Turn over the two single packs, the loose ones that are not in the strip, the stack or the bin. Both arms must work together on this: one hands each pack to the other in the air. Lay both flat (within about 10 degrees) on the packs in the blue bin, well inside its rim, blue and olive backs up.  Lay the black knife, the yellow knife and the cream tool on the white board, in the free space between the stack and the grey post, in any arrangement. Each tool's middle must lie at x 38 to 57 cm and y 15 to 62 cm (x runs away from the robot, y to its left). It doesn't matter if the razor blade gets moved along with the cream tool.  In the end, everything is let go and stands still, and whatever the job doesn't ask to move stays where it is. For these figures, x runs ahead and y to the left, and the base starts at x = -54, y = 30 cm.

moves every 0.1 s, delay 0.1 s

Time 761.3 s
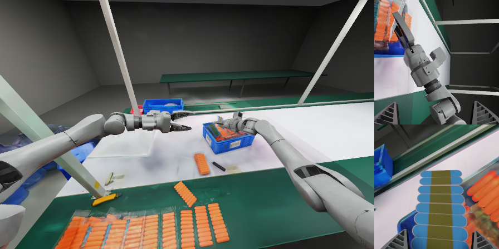C534 R574633445484556582591541489069e582588291 L506582375593516533516401504081e381548279 E500536

R549505516490505480490e482468536
R544500510491505482490e484470530
R538495505492504484490e486474524
R531493502493503487490e489478519
R523493501495502490490e492483514
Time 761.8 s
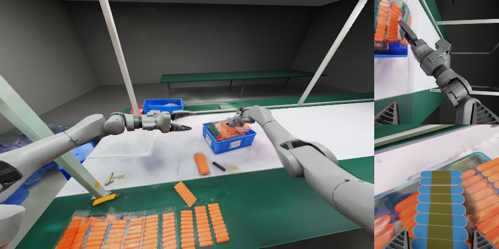C534 R597635449511569571597508477069e575575306 L506582375593516534516401504081e381548279 E500536

R515494501497502493490e495490508
R506497500499501497490e498496504
R502497501
R502499500
R503501499
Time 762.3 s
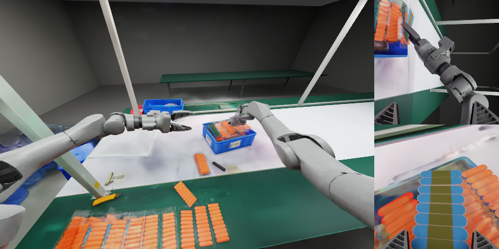C534 R601633449517571569597501475069e573571309 L506582375593516534516401504081e381548279 E500536

R503501499
R503501499
R502501500
hold
hold
hold
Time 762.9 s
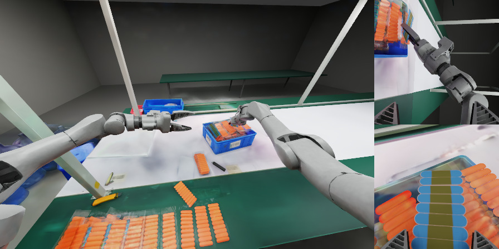C534 R602633448518571568597500475069e572571309 L506582375593516534516401504081e381548279 E500536

R501505501
R501511502
R501514503
R501513503
R500508503
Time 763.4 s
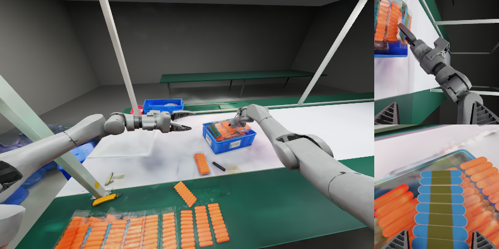C534 R603638448518571568597500475069e572571309 L506582375593516534516401504081e381548279 E500536

R500505502
R499503503
R500503502
R499501502
R500500502500499499532
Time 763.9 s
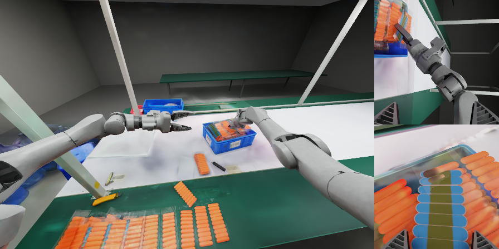C534 R603641449518571568597500474069e571571310 L506582375593516534516401504081e381548279 E500536

R500500502500499499532
R500498502501500500522
R500498502
hold
R501502500
